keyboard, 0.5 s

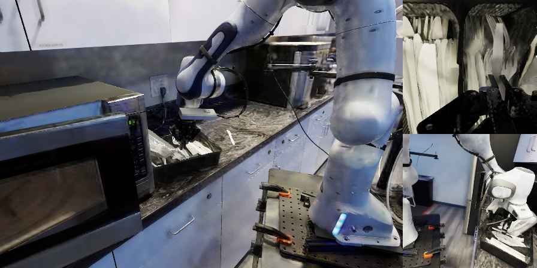R -80 424 822, -15 99 -9, -90 -17 -41, 9. Camera 497, 0 41 91, 100 1 0

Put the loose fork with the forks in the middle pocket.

> f3 x9
